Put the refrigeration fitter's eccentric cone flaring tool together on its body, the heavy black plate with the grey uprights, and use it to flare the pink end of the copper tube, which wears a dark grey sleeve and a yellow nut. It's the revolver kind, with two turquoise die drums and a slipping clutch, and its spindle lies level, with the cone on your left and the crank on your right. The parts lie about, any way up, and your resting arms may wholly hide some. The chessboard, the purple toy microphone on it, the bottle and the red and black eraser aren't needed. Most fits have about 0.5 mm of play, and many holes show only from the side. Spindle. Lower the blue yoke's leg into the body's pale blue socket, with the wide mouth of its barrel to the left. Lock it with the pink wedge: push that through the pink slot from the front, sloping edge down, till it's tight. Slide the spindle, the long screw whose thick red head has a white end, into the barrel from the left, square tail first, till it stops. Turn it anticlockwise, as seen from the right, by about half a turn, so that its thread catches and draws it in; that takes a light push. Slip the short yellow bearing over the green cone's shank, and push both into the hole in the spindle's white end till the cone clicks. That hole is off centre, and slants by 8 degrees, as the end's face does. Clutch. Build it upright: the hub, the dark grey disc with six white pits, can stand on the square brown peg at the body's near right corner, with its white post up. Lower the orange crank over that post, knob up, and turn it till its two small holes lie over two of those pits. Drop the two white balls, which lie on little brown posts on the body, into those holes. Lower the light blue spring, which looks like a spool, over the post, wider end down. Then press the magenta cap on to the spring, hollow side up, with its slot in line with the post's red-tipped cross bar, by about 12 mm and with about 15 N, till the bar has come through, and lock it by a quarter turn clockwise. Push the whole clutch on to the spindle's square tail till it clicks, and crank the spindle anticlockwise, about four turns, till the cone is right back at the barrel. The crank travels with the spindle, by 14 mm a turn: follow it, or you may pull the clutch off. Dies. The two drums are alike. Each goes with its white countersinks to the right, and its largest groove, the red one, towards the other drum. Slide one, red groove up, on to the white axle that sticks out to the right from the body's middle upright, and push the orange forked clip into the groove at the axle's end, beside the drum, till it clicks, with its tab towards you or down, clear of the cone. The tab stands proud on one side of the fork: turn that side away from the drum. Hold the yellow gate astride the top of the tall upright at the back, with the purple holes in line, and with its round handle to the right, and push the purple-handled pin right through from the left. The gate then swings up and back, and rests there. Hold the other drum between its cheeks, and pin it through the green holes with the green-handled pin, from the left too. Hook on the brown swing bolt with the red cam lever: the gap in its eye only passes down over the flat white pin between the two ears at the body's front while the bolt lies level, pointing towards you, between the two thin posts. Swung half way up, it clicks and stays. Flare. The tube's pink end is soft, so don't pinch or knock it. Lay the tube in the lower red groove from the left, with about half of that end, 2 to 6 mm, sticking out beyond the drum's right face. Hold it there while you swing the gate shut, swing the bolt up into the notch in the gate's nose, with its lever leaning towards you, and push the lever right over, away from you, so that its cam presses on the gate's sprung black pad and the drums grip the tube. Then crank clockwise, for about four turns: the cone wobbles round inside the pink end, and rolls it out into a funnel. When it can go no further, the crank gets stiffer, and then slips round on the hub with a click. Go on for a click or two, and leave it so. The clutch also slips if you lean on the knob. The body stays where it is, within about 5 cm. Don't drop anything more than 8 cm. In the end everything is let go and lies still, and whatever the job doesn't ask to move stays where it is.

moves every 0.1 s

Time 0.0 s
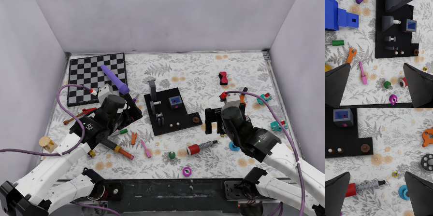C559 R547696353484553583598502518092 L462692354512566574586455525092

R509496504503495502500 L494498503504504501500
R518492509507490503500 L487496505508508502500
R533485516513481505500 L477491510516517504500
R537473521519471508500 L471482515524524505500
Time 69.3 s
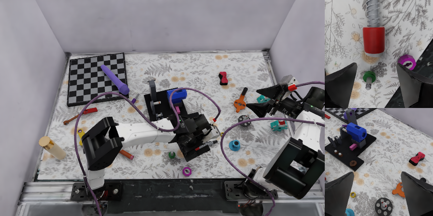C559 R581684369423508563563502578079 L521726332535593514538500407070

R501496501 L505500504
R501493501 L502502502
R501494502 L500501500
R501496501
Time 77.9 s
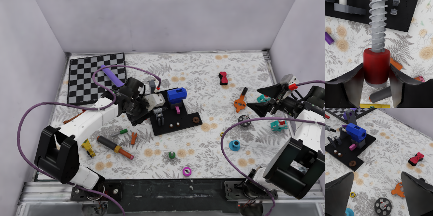C559 R581682369423509563563500578079 L470713363534589530542514410040

L469491547511516497490
L484493554513517496490
L509498550512516495490
L527500545512514494490
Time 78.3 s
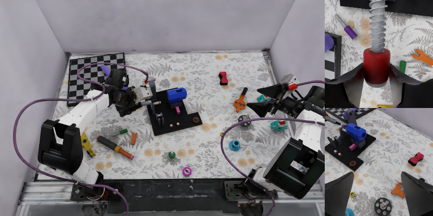C559 R581682369423509563563500578079 L458715376535588533536520409040

L535503532510511494490
L536504525509508494490
L529499519507506494490
L520495515506504495490
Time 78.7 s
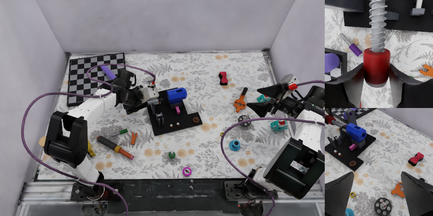C559 R581682369423509563563500578079 L465719382539585535529525408040

L513494511504503496490
L511494509503503496490
L510494507502503496490
L510495507502502496490
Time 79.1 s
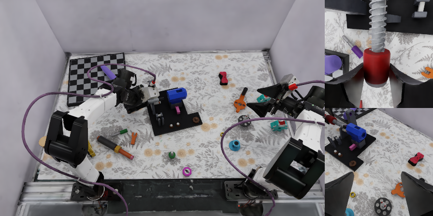C559 R581682369423509563563500578079 L466719383540584536529525408040

L510495506502502497490
L508494506502502497490
L506493504502502498490
L504495503
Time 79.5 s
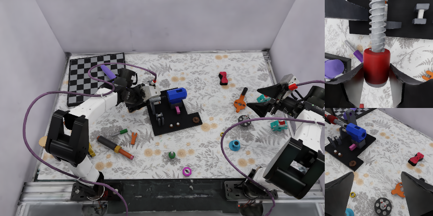C559 R581682369423509563563500578079 L468718384543583536528526408040

L501498501
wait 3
L508500502
L517499504
L526499506
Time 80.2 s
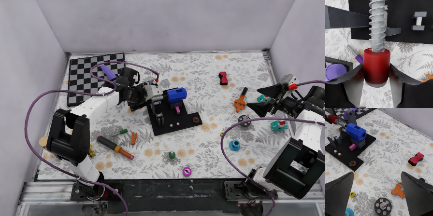C559 R581682369423509563563500578079 L470717385544582536526527407040

L528500507
L525503508499497501490
L522504509500495501490
L523503510500495500490
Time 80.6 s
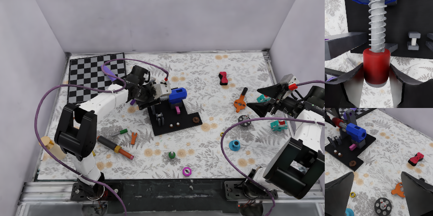C559 R581682369423509563563500578079 L481718387545583534524525406040

L527501510501496500490
L515500509501495500490
L511499508501495501490
L508500507501495501490
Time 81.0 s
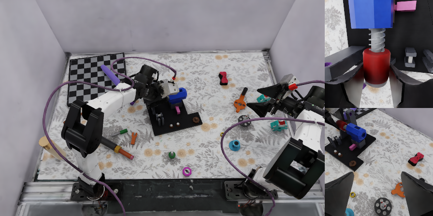C559 R581682369423509563563500578079 L488718388546582534524525406040

L507499507501495502490
L509500507501496501490
L510499506501497501490
L510499504
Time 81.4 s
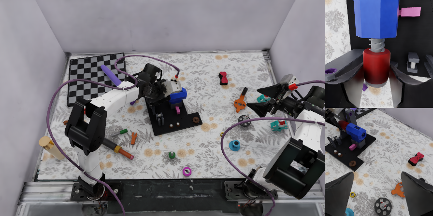C559 R581682369423509563563500578079 L490718390544582535525526407040

L511500502
L508501502500497500490
L509500502
L506501501
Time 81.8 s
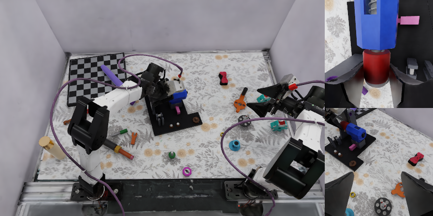C559 R581682369423509563563500578079 L493718391545582535525526407040

L503501501
hold
hold
hold
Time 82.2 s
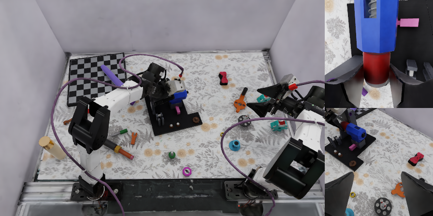C559 R581682369423509563563500578079 L494718391545582535526526407040

L501501501500497502490
L502502501500497502490
L501502501500497502490
L499501501500497502490
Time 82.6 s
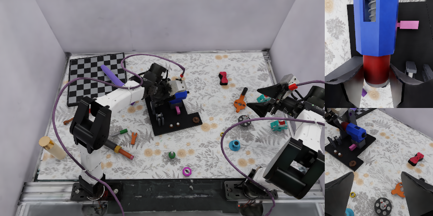C559 R581682369423509563563500578079 L495719391544582536527526407040

L498501501
L498501501
L498501501
L498501501
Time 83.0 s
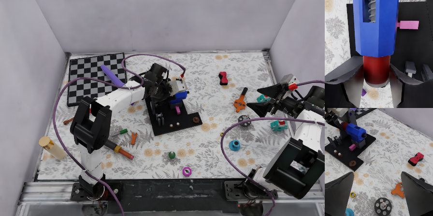C559 R581682369423509563563500578079 L495719391543583536527526407040

L498500501
L498500501
L498500501
L498500501
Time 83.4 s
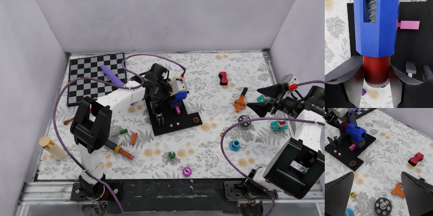C559 R581682369423509563563500578079 L495719391542583537528527408040

L498500501
hold
L500500501
L501499502
L502499502
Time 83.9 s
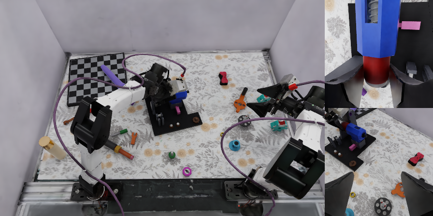C559 R581682369423509563563500578079 L495718391542583537528527408040

L503500501
L506501500
L509500501
L509500501
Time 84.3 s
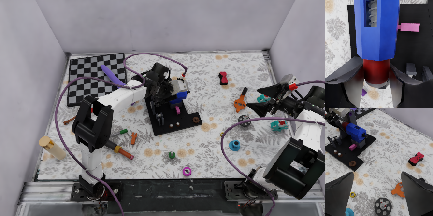C559 R581682369423509563563500578079 L496719391541583536528526408040

L507499501
L507499501
L506499502
L506500502
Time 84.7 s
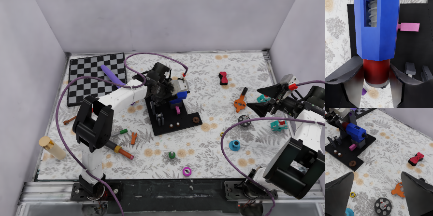C559 R581682369423509563563500578079 L496719391540584536528526408040

L507500502
L506500502
L506500502
L506499502
L506499502
L506499502
L505499502
L506499502
L505499502
R490505505502496499494 L506499503504501501490
R480510510504491497494 L506500504508501503490
R465520518507484495483 L505500505517500505490
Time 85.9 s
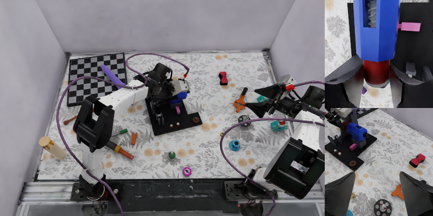C559 R580684370421508561562499579074 L496719391538584538528528408040

R454524526510478493487 L505499506526500506490
R448532532512476492477 L505498506534501507490
R447534534514475491485 L505497507538501507490
R447531536519475489477 L505496507538502507490
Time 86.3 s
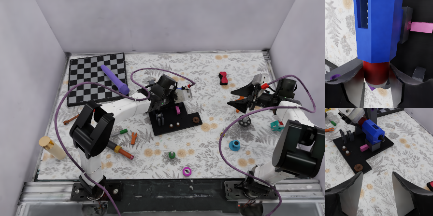C559 R560695377407509535535492593047 L495719392528573562525557422040

R448526539522475488486 L505496506537502507490
R448525539523474489487 L505496506532503505490
R446528534520474489500 L505496505526504503490
R446532528517474490500 L506497504517504501490
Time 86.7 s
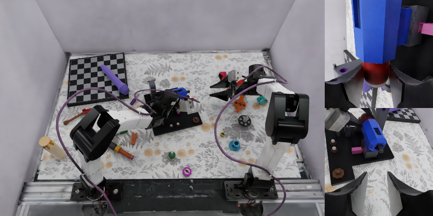C559 R543704391401513511506471595032 L495718393523554581519579442040

R447533521515474489500 L506497503510504499490
R456526514512477491500 L506498503505504498490
R464521508509484491500 L506498502504505497490
R481511498505491494500 L506499502503505497490
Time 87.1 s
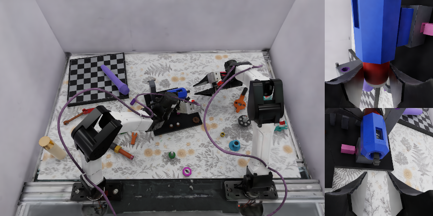C559 R528713398403521492483459590032 L495718393522551583517582445040

R492504498503495496500 L506499502503505497490
R499500499501498497500 L506498502503505497490
L506498502503505497490
L506498502503505497490
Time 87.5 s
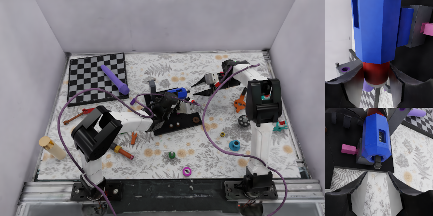C559 R527713397403523490480457588032 L495718393522551583517582445040

L506499502503505497490
L506499502502505497490
L506499502502505497490
R499502499 L506498502502505497490
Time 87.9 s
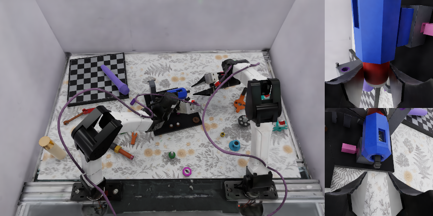C559 R528713398404524489480458588032 L495718393522551583517582446040

L506499502502505497490
L506499502502505497490
L506498502502505497490
L506498502502505497490
L506499502502505497490
R496490499 L506498502502505497490
R494479499500499501500 L506498502502505497490
R486472497500498502500 L506499502502505497490
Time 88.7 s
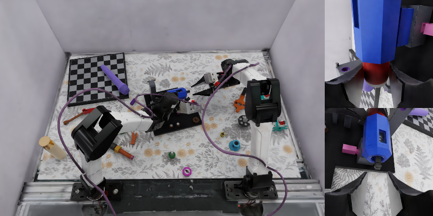C559 R527712398404525489479458588032 L495718393522551583517582446040

R479466496500497502500 L506498502502505497490
R481482494499497502500 L506499502502505497490
R485494495499498502500 L506499502502505497490
R493495498 L506499502502505497490
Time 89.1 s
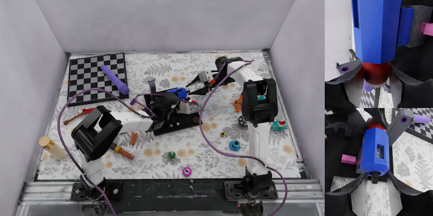C559 R521710396404525484475459588032 L495718393522551583517582446040

R499495501501501503500 L506499502502505497490
R501495500 L506499502502505497490
R501495498 L506499502502505497490
R501495497 L506499502502505497490
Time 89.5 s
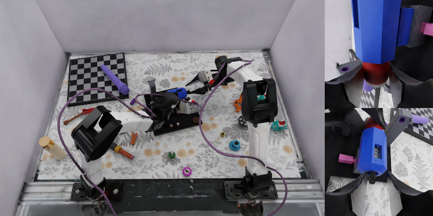C559 R521710397404525485475458587032 L495718393522551583517582446040

R501495497 L506499502502505497490
R501494498 L506498502502505497490
R501491499 L506498502502505497490
R500490500 L506498502502505497490
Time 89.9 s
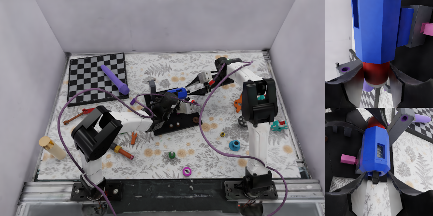C559 R521712396404524485476459588032 L495718393522551583517582446040

R499491499 L506499502502505497490
R499492500 L506499502502505497490
R500493500 L506498502502505497490
R500496501 L506499502502505497490
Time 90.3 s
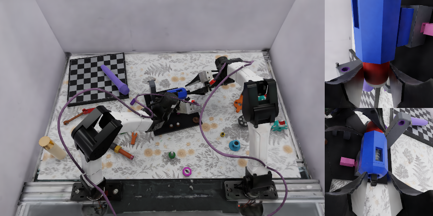C559 R520709396404522485477458588032 L495718393522551583517582446040

L506499502502505497490
L506499502502505497490
L506498502502505497490
R502505501 L506499502502505497490
R502508502500501499500 L506499502502505497490
R503511502 L506499502502505497490
R503512502 L506498502502505497490
R503514501 L506498502502505497490
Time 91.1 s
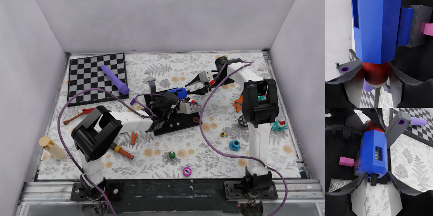C559 R520710396404522485477458588032 L495718393522551583517582446040

R504516501 L506499502502505497490
R504518502 L506498502502505497490
R504518502 L506498502502505497490
R504517502 L506499502502505497490
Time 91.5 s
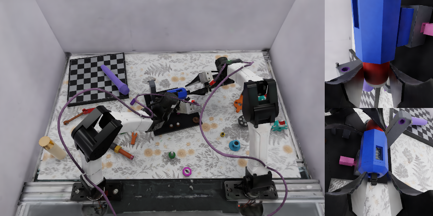C559 R520710396404522485477457587032 L495718393522551583517582446040

R504517501 L506498502502505497490
R504517501 L506498502502505497490
R504517501 L506498502502505497490
R504517501 L506499502502505497490
R504516501 L506499502502505497490
R503514502 L506498502502505497490
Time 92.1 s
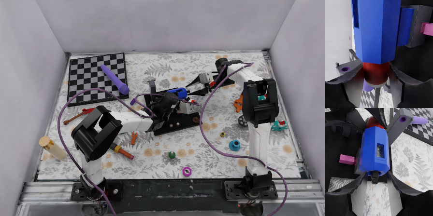C559 R521712397404522486477457588032 L495718393522551583517582446040

R502511501 L506498502502505497490
R501506500 L506499502502505497490
L506498502502505497490
L506498502502505497490
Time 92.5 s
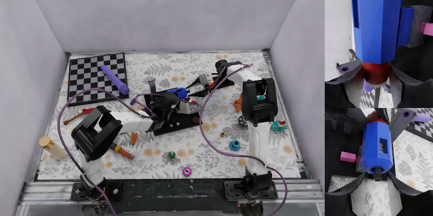C559 R521714397404522486477458588032 L495718393522551583517582446040

L506498502502505497490
L506498502502505497490
R500500500501501499468 L506499502502505497490
R500500500501501499468 L506499502502505497490
R500499500501500499480 L506499502502505497490
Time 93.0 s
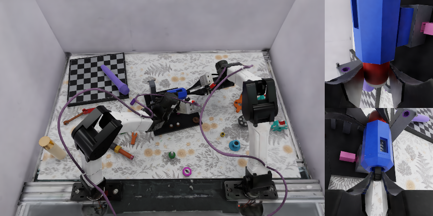C559 R521715397403521486478457588012 L495718393522551583516582446040

R500498500500500497489 L506499502502504496490
R500498500500500497489 L506499502502504496490
R500498500500500497489 L506499502502504496490
R501498500 L506499502502504496490
R503498501 L506498502502504496490
R503498501 L506498502502504496490
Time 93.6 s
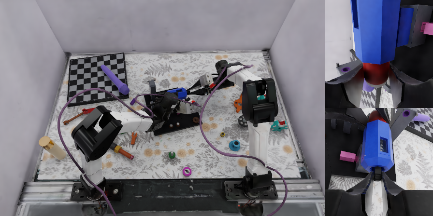C559 R521715397403522486478458588013 L495718393522551583516582446040

R502498501 L506499502502504496490
R502498501 L506499502502504496490
R502498501 L506498502502504496490
R502498501 L506499502502504496490
R502498501 L506499502502504496490
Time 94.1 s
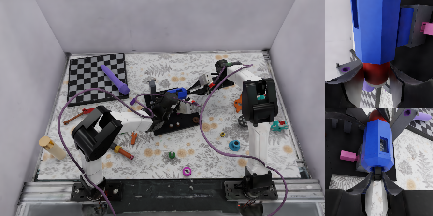C559 R521715397404524486477458588012 L495718393522551583516582446040

R502498501 L506499502502504496490
R502498501 L506499502502504496490
R502498501 L506499502502504496490
R502498501 L506499502502504496490
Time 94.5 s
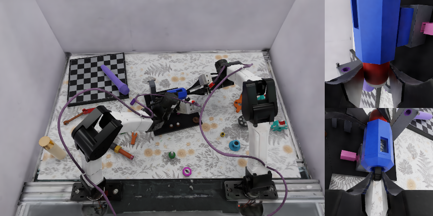C559 R521715397404525486476459588012 L495718393522551584516582446040

R502498500 L506499502502504496490
R502498500 L506499502502504496490
R502498500 L506499502502504496490
R502498500 L506499502502504496522
R502498500 L506498502502504496522
R502498501 L505499501502504496519
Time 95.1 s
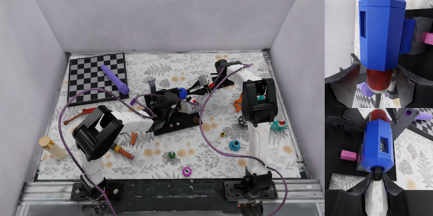C559 R521715396404525485476458587012 L498717394526547584519583448059

R502498501 L496503498
R501498501 L493505497498501502500
R502498501 L493505497498500503500
R501498501 L492505497498500503500
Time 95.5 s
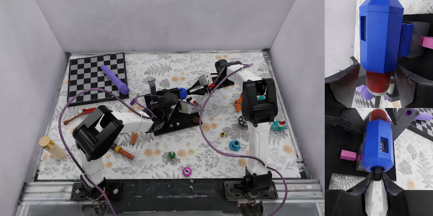C559 R521715397404525485476458587012 L500717394530546584519583447061

R501498501 L497499490498499504500
R501498501 L503492484499499505500
R501498501 L509484477499498504500
R501498501 L513476473500498503500
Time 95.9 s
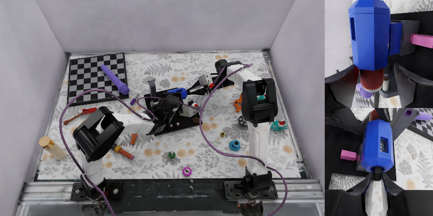C559 R521715397404525485476458587012 L501718390529549582515583446061

R501498501 L508475481500497501500
R501498501 L505478490501497499500
R501498501 L501483498500496499500
R501498501 L498486501500496499500
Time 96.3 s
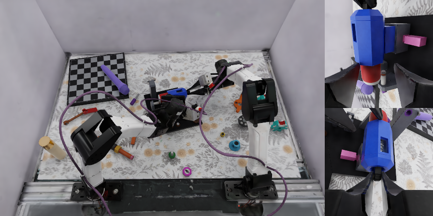C559 R521715397404525485476458587012 L504716385529550582513583445061

R501498501 L497486502501496499500
R501498501 L498485502501496498500
R501498501 L498485502502496498500
R501498501 L498487502502496498500
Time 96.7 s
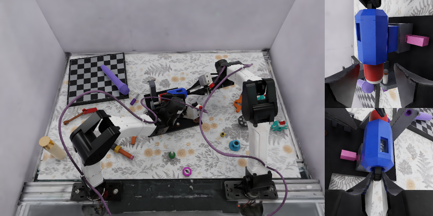C559 R521715397404525485476458587012 L503713386528549582515583446061

R501498501 L498492501
R501498501
R501498501 L499503499
R501498501 L500503499
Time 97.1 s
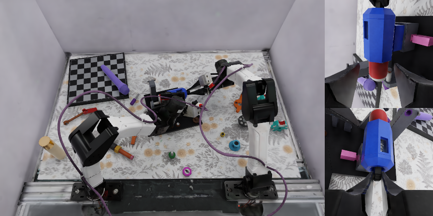C559 R521715397404525485476458587012 L503711386527548584517583447061

R501498501 L500503500
R501498501 L500503500
R501498501 L500503500
R501498501 L500503500
R501498501 L500503500
R501498501 L500503500
R501498501 L500502500
R502498501507501504490 L500502500
R502498500515501506490 L500503500
R502499500530501510490 L500502500
R502499499542500512490 L500502500
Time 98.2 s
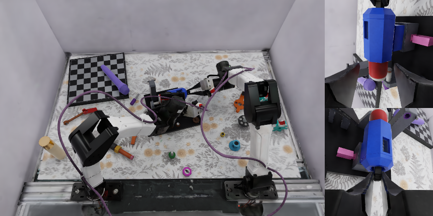C559 R522715396403523488478447582012 L503711386527548584517583447061

R502500499549500514490 L500502500
R502500500552500515490 L500502500
R502501499553499516490 L500502500
R503501499554499516490 L500503500
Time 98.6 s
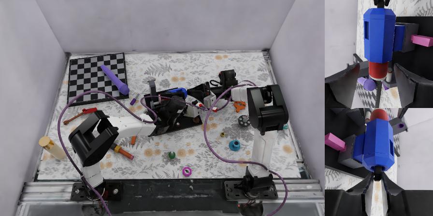C559 R522716396401514498487412545012 L503711386527548584518583447061

R502501499551499515490 L500503499
R502502498549499514490 L500503499
R502501498543499512490 L500503499
R502500497536501509490 L500503499
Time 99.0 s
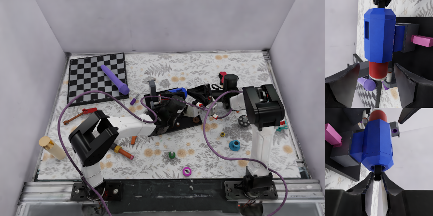C559 R522716396400505497495403522012 L503711386527547584518583447061

R502500497529502507490 L500503499
R502499497522503505490 L500503499
R502499497514504503514 L500503499
R501499497508504502513 L500503499
